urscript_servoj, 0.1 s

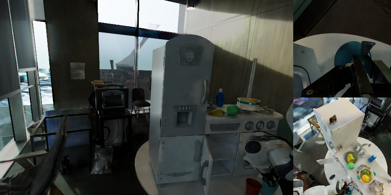R joints -49 42 5 -113 -101 146 5, 410 -483 -343, -4 -66 -75, -68 57 -47, 18. Camera 53 493 282, 88 -42 -21, -42 -91 3
servoj([-0.8567, 0.7393, 0.0952, -1.9697, -1.7650, 2.5496, 0.0947])
rq_move(204)

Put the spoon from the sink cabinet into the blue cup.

servoj([-0.8571, 0.7309, 0.0947, -1.9795, -1.7670, 2.5502, 0.0974])
rq_move(156)
